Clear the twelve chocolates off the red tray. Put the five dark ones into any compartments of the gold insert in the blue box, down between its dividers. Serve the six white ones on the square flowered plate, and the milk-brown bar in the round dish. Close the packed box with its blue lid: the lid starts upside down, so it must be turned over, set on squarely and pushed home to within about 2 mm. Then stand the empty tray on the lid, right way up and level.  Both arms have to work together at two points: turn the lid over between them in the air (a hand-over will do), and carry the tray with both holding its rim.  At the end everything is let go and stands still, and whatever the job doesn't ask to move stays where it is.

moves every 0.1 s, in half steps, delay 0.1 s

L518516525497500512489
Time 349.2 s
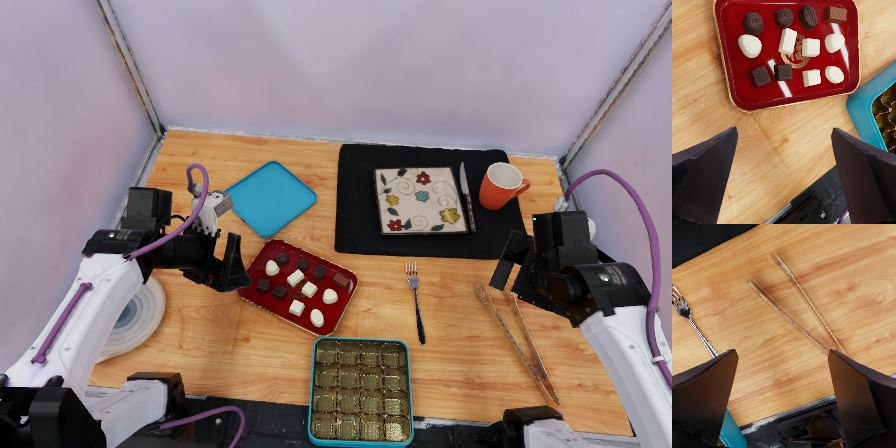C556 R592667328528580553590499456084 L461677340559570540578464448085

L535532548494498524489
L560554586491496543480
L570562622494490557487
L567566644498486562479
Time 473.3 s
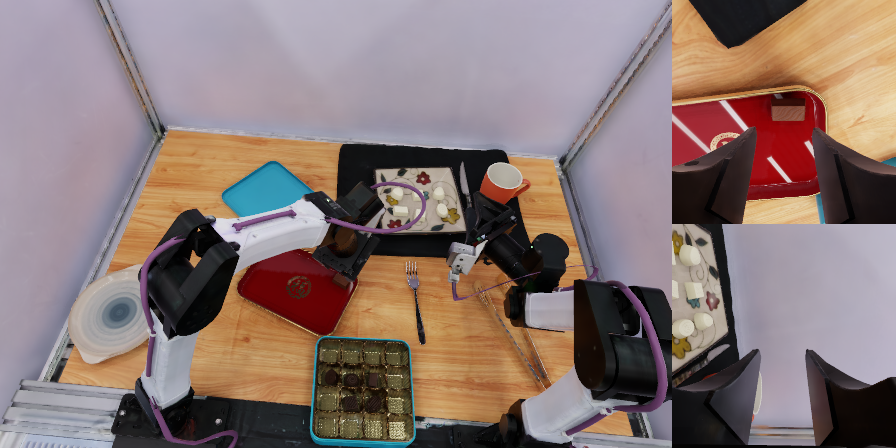C556 R576667376439500579504400503043 L513700353519594529583500444051

R487506491507490491500
R496514496
R500516498
R502518498
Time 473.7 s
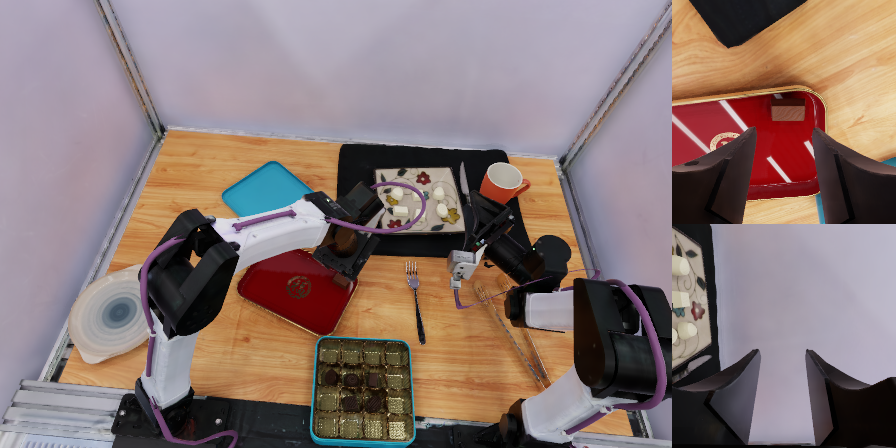C556 R574666375435499576501400499043 L513700353519594529583500444051

R502514500
R504508500
R504502502
hold
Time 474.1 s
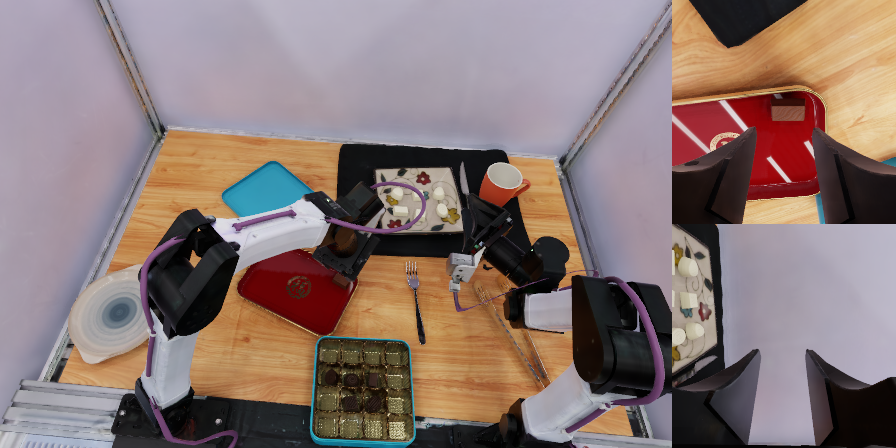C556 R575667375435500576500400500043 L513700353519594529583500444051

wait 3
L504516502502498498500
L508532503504498498500
L508542501
L502550498
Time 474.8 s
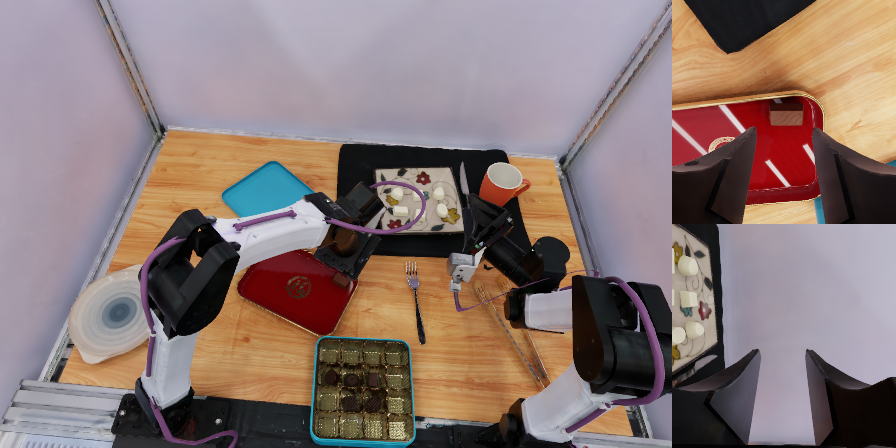C556 R575667375435500576500400500043 L515702354521593530583499445051

L498544498
L496536500
L492528497
L486526493498498504500
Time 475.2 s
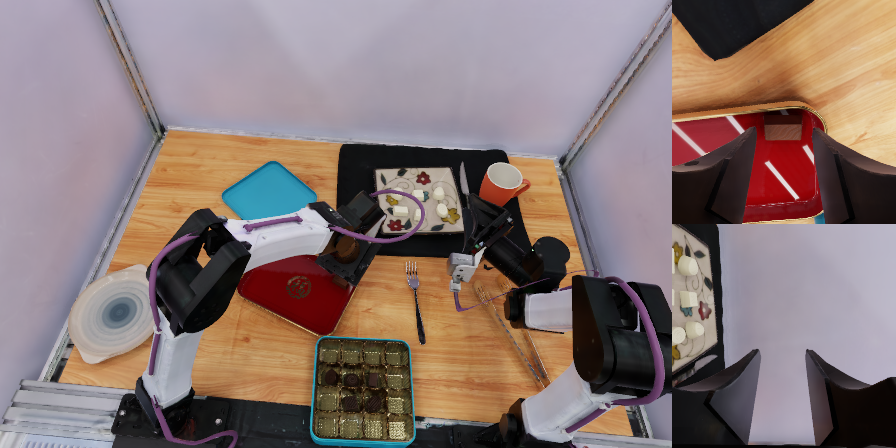C556 R575667375435500576500400500043 L515707354521593530583499445051

L486520493
L488512495
L490512497
L490510497
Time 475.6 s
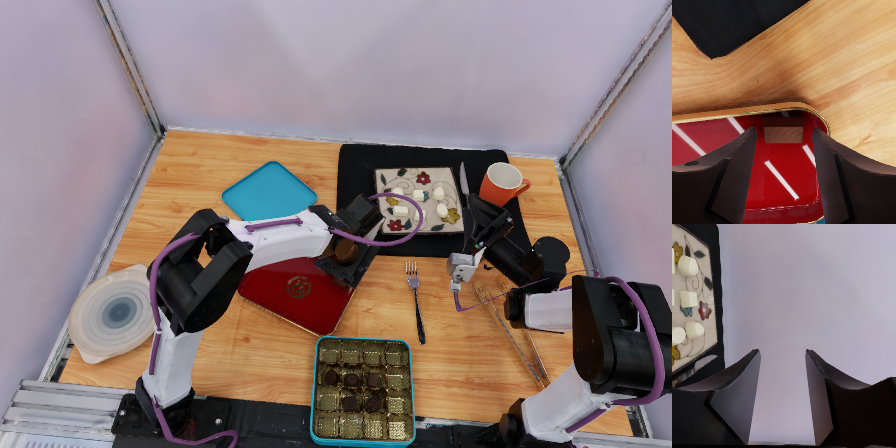C556 R575667375435500576500400500043 L515708353520593530584499445051

L490510497
L490510497
L490510497
L490510497
L492506499
L496502500
hold
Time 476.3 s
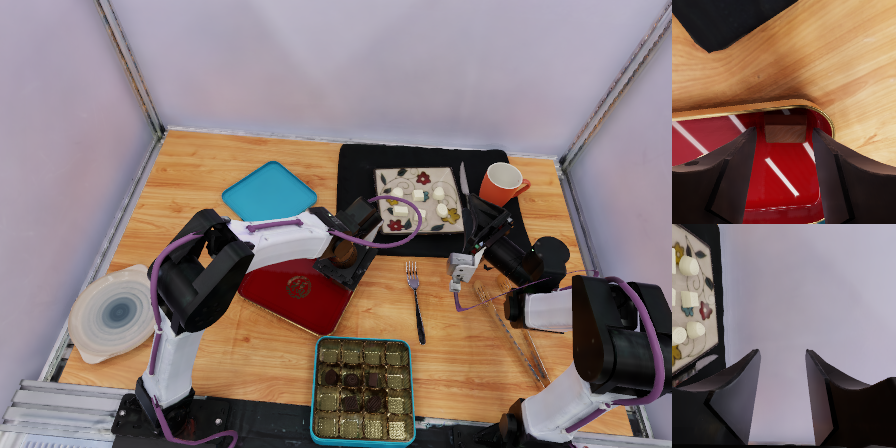C556 R575668375435500576500400500043 L513709352519594529584500445051

hold
L500498502500500500475
L500498502500500500475
L500498502500500500481
